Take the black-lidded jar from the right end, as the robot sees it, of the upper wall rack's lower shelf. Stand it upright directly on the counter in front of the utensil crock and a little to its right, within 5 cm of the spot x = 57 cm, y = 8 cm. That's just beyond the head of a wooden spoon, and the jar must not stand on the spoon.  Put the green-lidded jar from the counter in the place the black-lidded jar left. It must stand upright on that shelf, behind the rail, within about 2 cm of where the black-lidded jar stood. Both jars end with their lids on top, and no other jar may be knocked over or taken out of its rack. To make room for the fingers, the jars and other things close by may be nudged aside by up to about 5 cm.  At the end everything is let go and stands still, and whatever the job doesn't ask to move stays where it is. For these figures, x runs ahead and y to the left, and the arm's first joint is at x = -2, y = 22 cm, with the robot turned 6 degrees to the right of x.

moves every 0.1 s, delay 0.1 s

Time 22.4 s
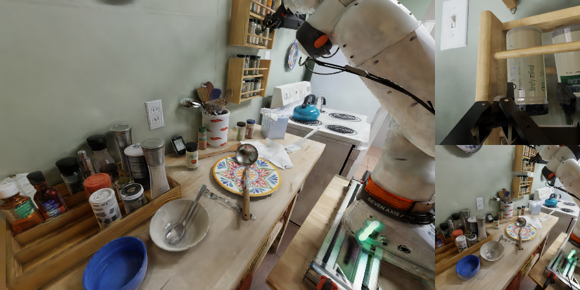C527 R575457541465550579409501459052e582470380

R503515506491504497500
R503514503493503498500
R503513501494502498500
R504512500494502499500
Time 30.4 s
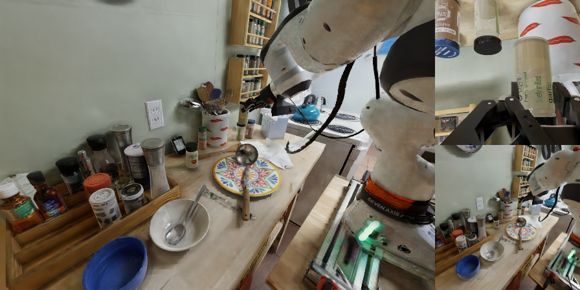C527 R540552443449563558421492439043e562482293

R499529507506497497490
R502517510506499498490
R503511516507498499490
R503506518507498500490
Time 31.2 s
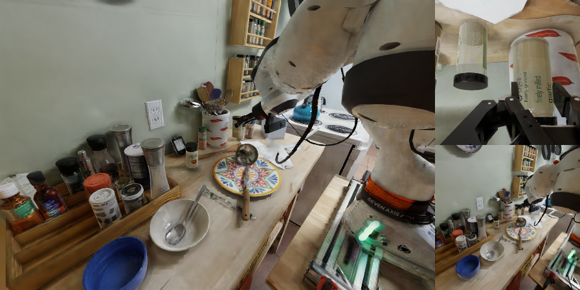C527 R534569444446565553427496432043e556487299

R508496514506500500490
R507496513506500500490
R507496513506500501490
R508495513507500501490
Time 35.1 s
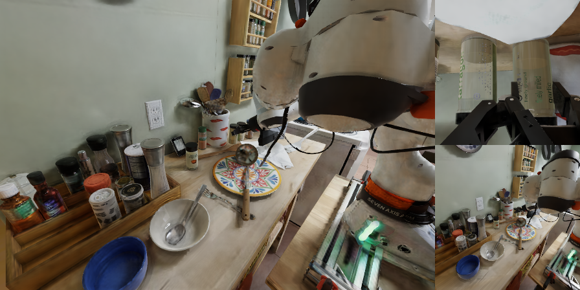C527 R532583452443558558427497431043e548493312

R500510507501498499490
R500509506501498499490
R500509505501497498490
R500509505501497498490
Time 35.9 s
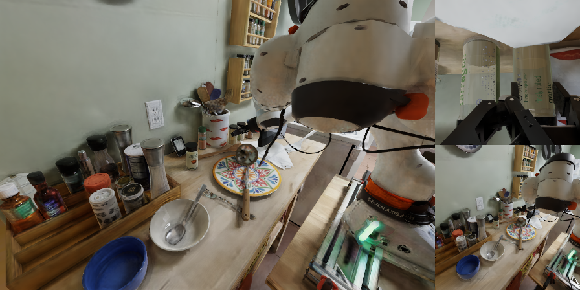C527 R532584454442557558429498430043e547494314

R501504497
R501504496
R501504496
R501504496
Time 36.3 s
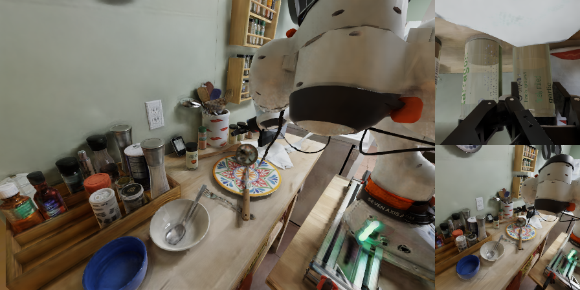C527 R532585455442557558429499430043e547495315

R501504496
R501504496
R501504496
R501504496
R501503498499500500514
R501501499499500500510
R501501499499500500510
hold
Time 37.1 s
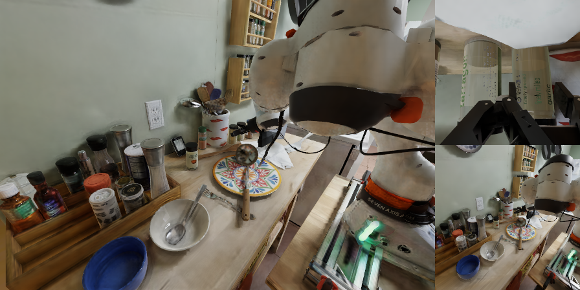C527 R532586454442558557429499429051e547495314

R513482492
R524468482e519468482
R536455467e530456468
R542449454
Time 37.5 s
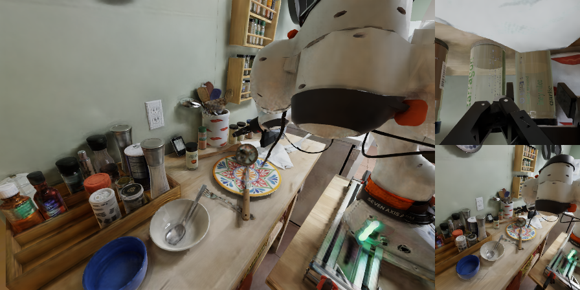C527 R536583453443558558429501430053e548495312

R531461458498500503500
R518478467497499503500
R507492480496499503500
R502496490497499502500
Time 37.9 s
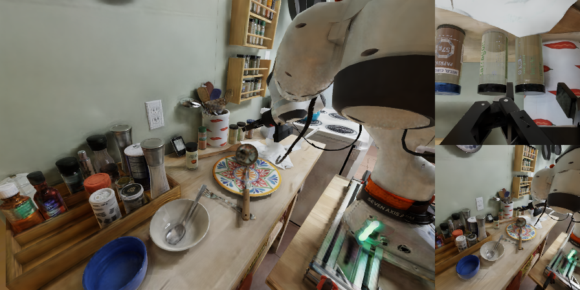C527 R545573444443558559428501430053e554488302

R500495496
R500494498
R499494498
R499496498
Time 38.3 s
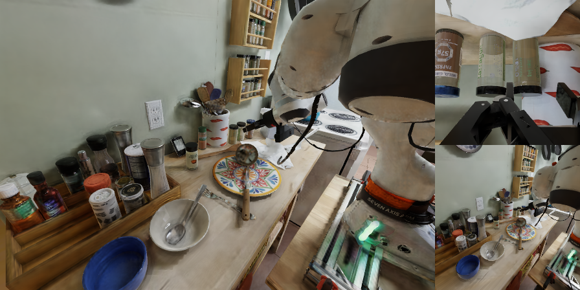C527 R545573443443558558428500430053e556485301

R499498498
R499499498
hold
hold
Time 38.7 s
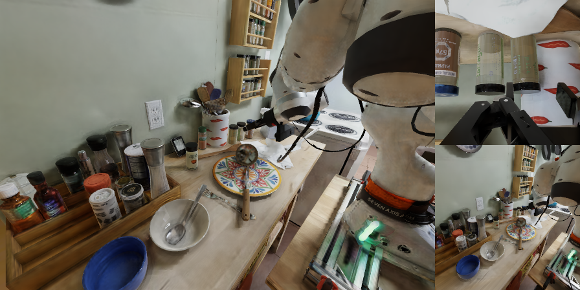C527 R545572442442558557429497430053e557482303

hold
hold
hold
R502500501
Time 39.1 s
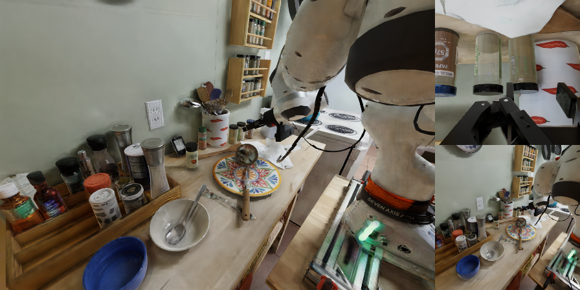C527 R545572442441558557429498429053e557482302

R502500502
R501500501e498505497
R498502500499501499500e498506496
R495505498497502498500e498507494
R490508496494503497500e498509492
R486511494491506496500e498511490
R481512494489508495500e498513488
R478513493489509494500e498516487
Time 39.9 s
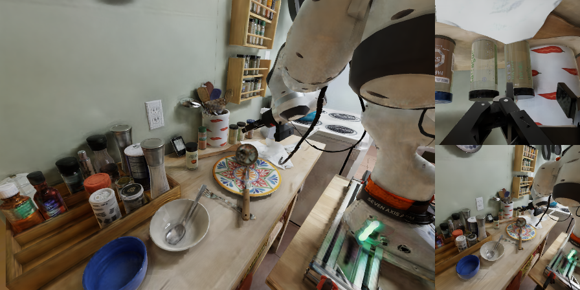C527 R543574440444562554428495430053e558482301

R475513494489510493500e497518485
R474512494491512492500e497520485
R472509495492514492500e497521484
R470506495495515492500e498521483
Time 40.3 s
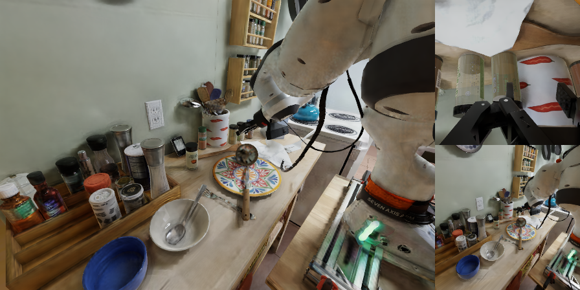C527 R536577436452572550423493437053e558485297

R467503495497515492500e498522483
R464500495500515493500e499522483
R461497495502515495500e499523484
R458494494504514497500e499523484
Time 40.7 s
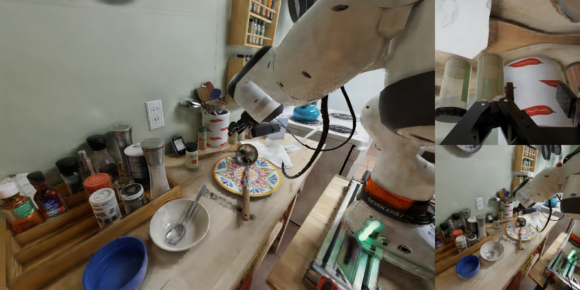C527 R527577434464577552416497446053e559489292

R457493493506514499500e500522485
R455491492507512501500e500522486
R455491490508511502500e500521487
R456491489508510503500e500519488
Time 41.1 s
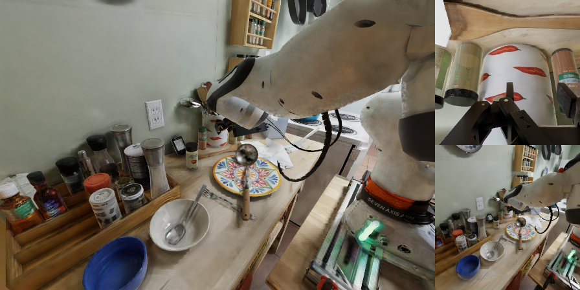C527 R514573430471575559411501455053e560493287

R458492488508508504500e500518490
R461494488508507505500e500516492
R467496489507506505500e499515494
R474499491505505505500e498512496
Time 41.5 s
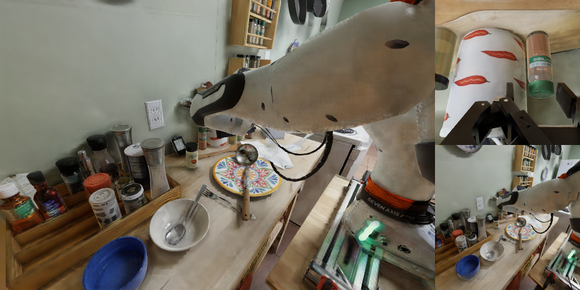C527 R501568426472569567409502460053e561496284

R482502495503504504500e498510498
R490504499502504503500e497508500
R496506501501503502500
R498507502501503502500
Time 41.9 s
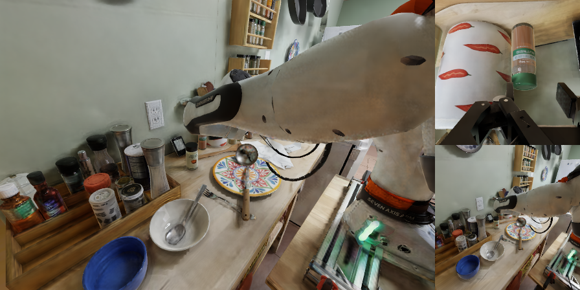C527 R496566424471566569408501461053e562498282

R499508501500503501500
R499508501500503501500
R499507501
R498505502
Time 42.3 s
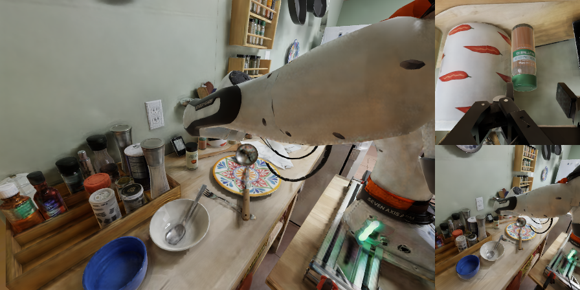C527 R496567424472566570407501462053e562499282

R499502503
R499501503
R500500502
R500499501
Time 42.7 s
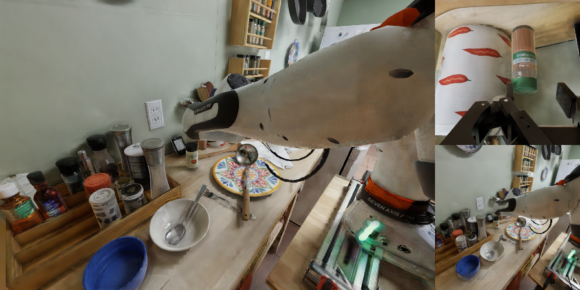C527 R496568424473566570407501463053e561500283

hold
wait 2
R496511507501499501494
R493522515501499501494
R491529521502499501495
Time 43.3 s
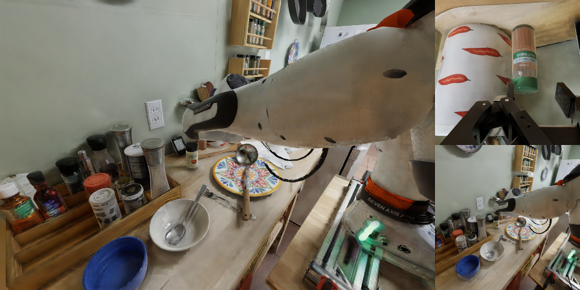C527 R495569425473566570407500464049e560500284

R491528524503498501500
R491523524503498500500
R491518521503498500500
R491514516
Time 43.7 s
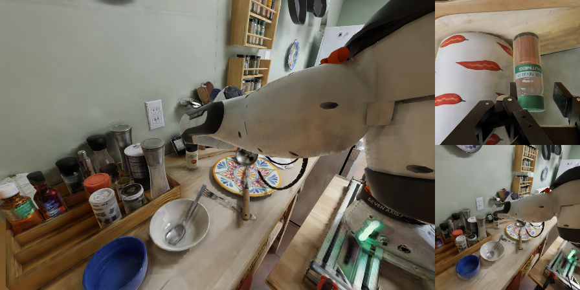C527 R494577431472565571407500464047e555506289

R491511512
R493509510
R494509508
R495509508
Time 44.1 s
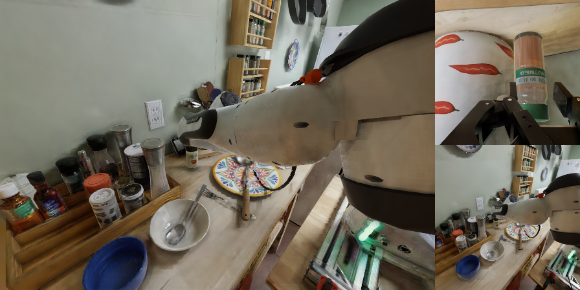C527 R492580435472564572407500464047e552510292

R495509508
R496509508
R497508506
R498506504
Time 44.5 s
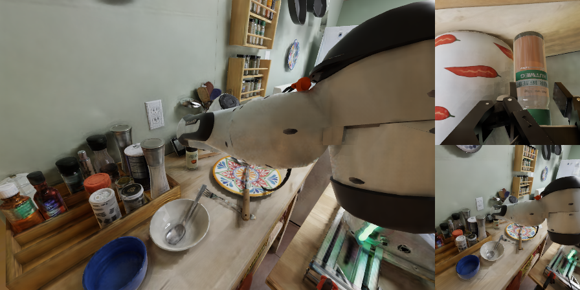C527 R491582437472563572407500464047e551512293

R498505502
R498504500
R498504500
R499503500
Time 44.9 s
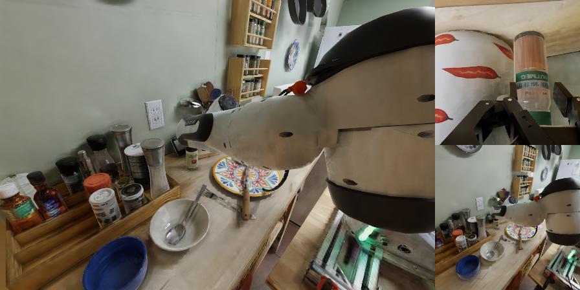C527 R490583438472563572407500464047e550513294

R500503500
R500502500
hold
hold
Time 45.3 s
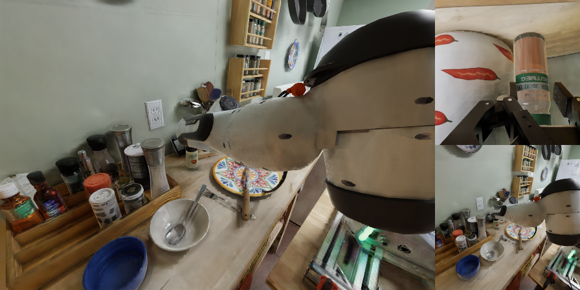C527 R490583438471563572407500462047e550513294

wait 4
R500500501
R499501502
R499501502
R499501501
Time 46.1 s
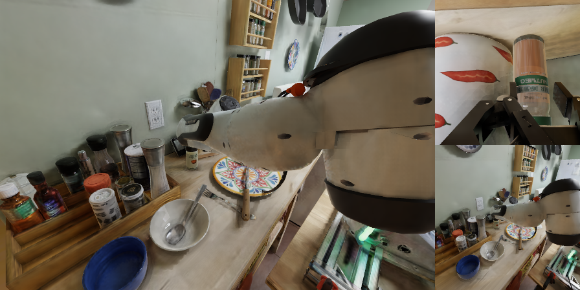C527 R490584438471564571407500462047e550513294

R500500501500500500460
R500500500500500500460
R500500500500500500460
R500500500500500500460
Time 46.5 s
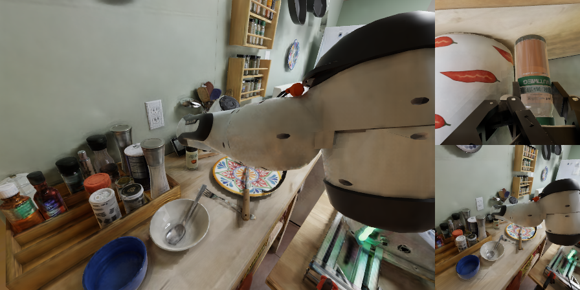C527 R490584438471564571407500462040e550514294

R502492494500500500460
R505485487500500500460
R511472472
R518461458
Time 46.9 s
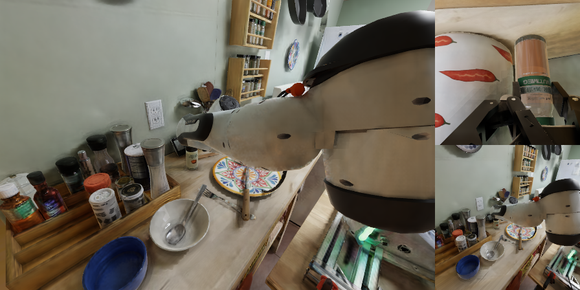C527 R490583437471563572408500462040e551513293

R529462451500503501490
R537468449500505502490
R544475453500507502490
R537483467500507502490
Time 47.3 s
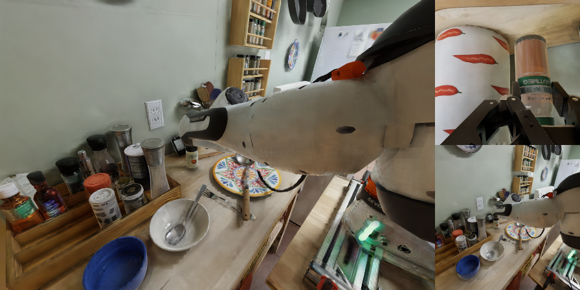C527 R494574426471562573407500462040e558507284

R539481473501507502490
R540476478502507503490
R544471477503508503490
R535475481502506503490
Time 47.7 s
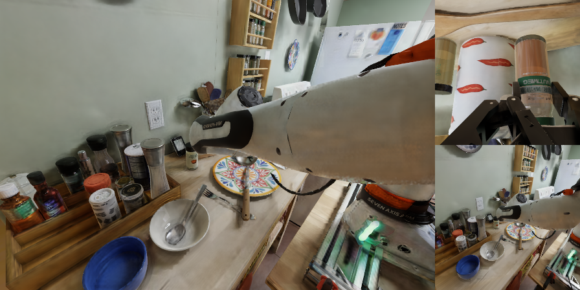C527 R504570419474560575405500467040e566502276

R542469480503506504490
R551462482505506504490
R560451490506507505490
R565447495506506505490
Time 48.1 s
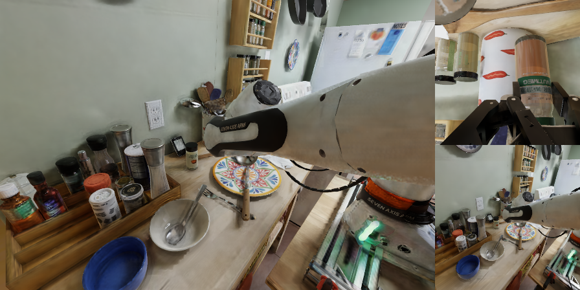C527 R514562415477556579404499473040e575498270

R564445505506505506490
R562446513506504505490
R557446522506502505490
R554446528507501504490
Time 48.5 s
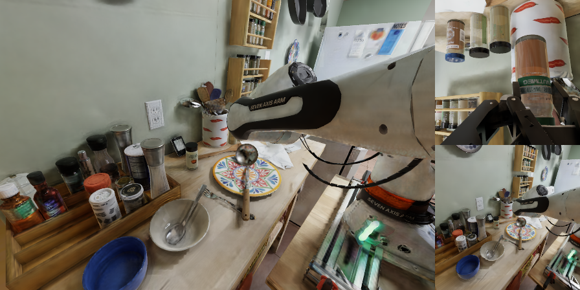C527 R532547417478550584403496477040e585493265

R548446533507500504490
R543444537507499504490
R539441541508499504490
R538440545509499503490
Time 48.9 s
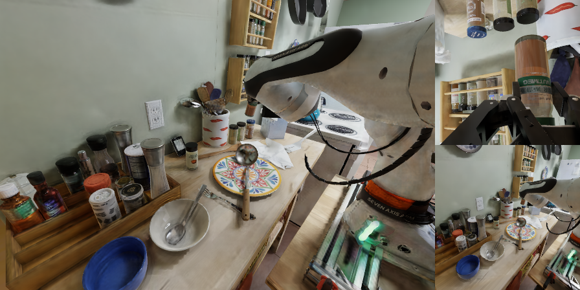C527 R546533427476546585403492477040e583493266

R537440548510499503490
R536440550509498503490
R532440552509498503490e454498539
R529440553508498503490
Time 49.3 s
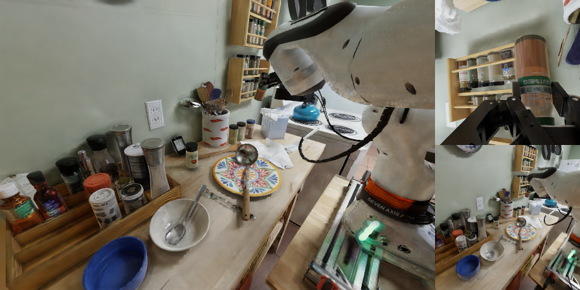C527 R558519441473540587404490474040e572498272

R526441555508497504490
R524443556507497504490
R523445558506496505490
R522447560505496505490
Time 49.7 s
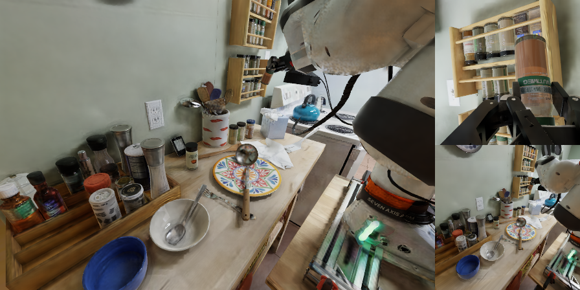C527 R566505454470533589405490471040e560496285

R521447561504495505490
R520447563504495506490
R519446564504495506490
R517446564504494507490
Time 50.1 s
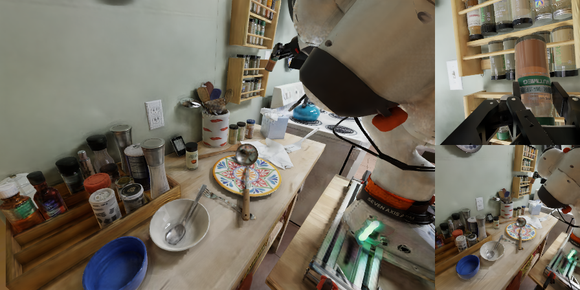C527 R574490472465528590406490467040e553486306

R515445565504493507490
R514445565504493507490
R513445566504492507490
R511447566504492506490
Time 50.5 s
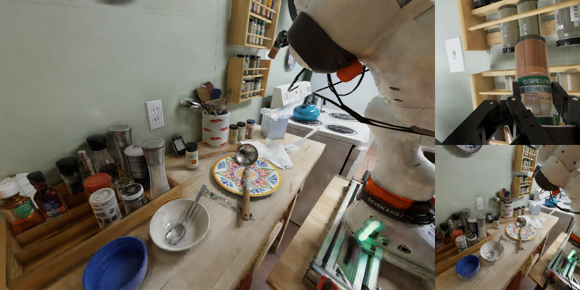C527 R581476490461522589408488463040e556475326

R508448567503491506490
R506447566503491506490
R504446566503491506490
R503445565503490506490
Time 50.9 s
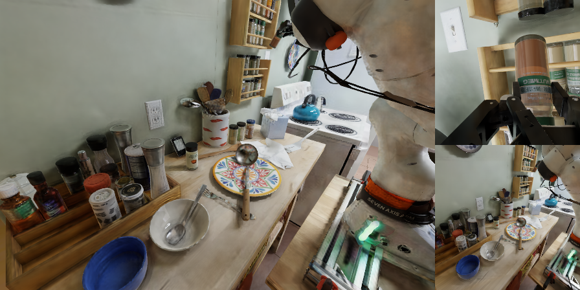C527 R587463508455517588411486457040e564466346

R501444564502490506490
R500443562502489506490
R496456543500491506490
R492470524499494504490
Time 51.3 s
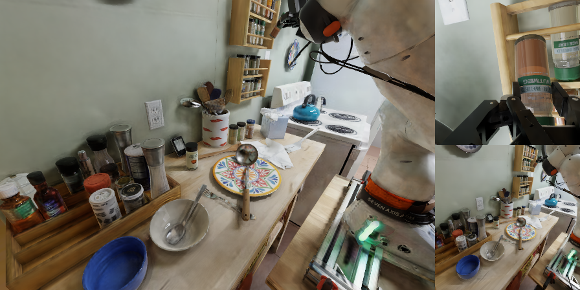C527 R591450527449511585414485451040e576463364

R487484508498496503490
R485493501497497503490
R487499500496498503490
R490502500496499503490
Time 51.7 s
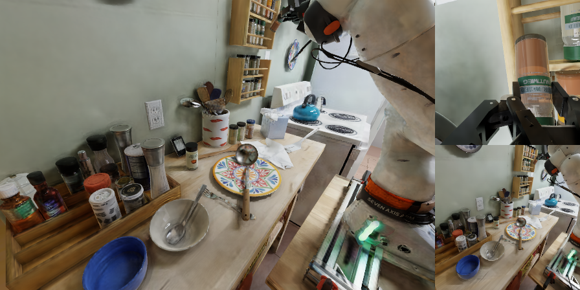C527 R591443531446509583416485447040e581462370

R493502500496499502490
R497500500
hold
hold
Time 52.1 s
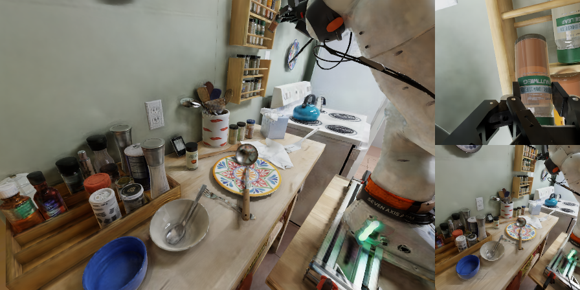C527 R588444531444511582417482447040e582462369

hold
R500502501
R500502501
R500502501
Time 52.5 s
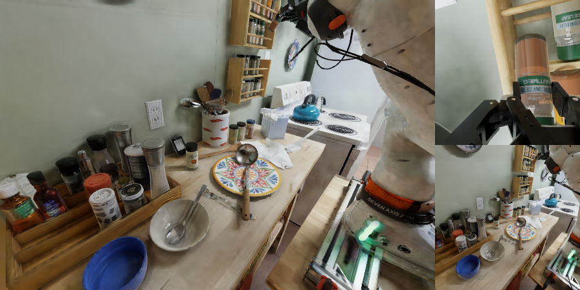C527 R588443531444510582418481447040e583461369

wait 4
R493508506500500501490
R486514512500499502490
R481524516
R480529519
R483532518501501500490
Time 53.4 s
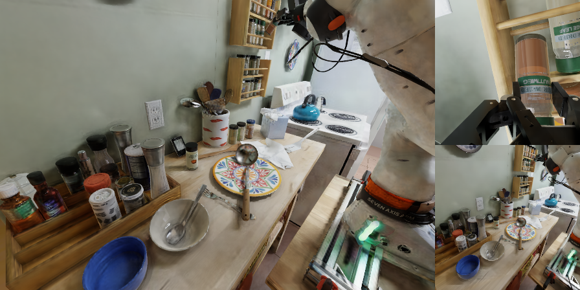C527 R585448533443511581419479446040e582462370

R487531517501501498490
R490526514501501497490
R494520511500501495490
R498516509498501493490
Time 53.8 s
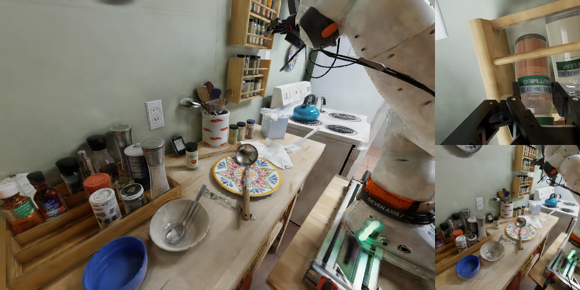C527 R580458537443514581419478446040e580465373

R501511506499501494490
R503508505499501496490
R503506503
R503505503
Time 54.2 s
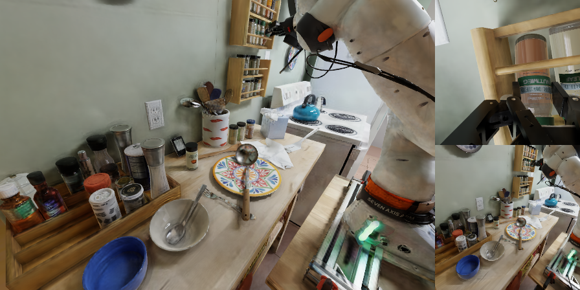C527 R579460538443516581418481446040e579467374

R503504503497501496490
R503504503495501493490
R502503503493501491490
R502503503492501491490
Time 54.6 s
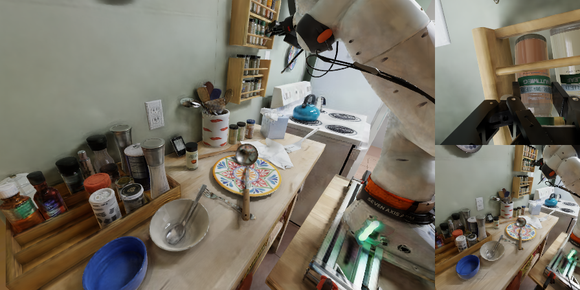C527 R578460539444520581417482447040e579467375

R502503503492500491490
R501503502492500491490
R500504502492499491490
R499504502491500490490
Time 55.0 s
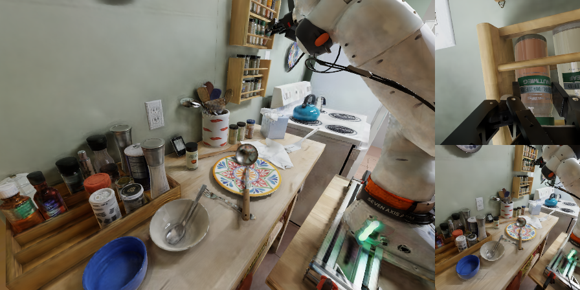C527 R579459539447530580415486449040e580468377

R498504502491499490490
R497504503491500490490
R496503504491499490490
R494503504491499490490
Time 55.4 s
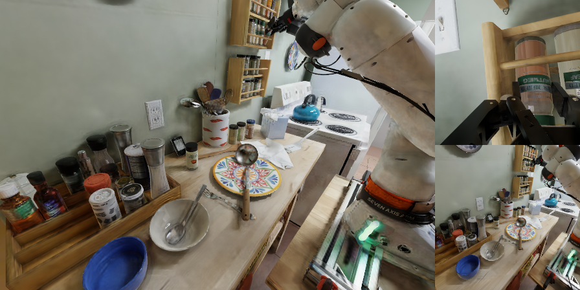C527 R579459539450540577414489450040e581470380

R492503505492499490490
R491504505492499490490
R488504505492500490490
R487504506492500490490
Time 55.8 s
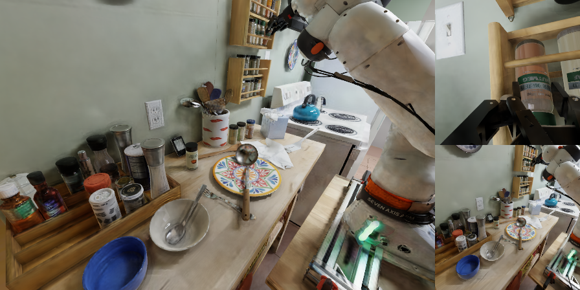C527 R580459540454550574413493451040e584471384

R487504506494499493490
R490504504495499495490
R495504501497499497490
R497504499497500498490
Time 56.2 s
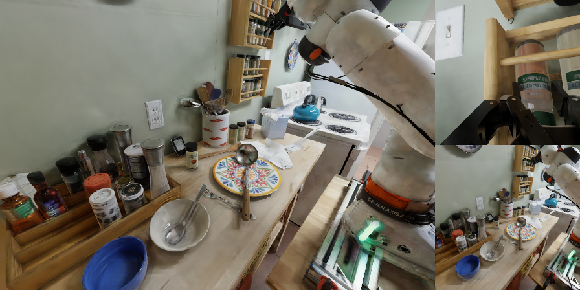C527 R577459542457555571413496451040e587474388

R497504498497500499490
R497504498
R498504499
R499504499
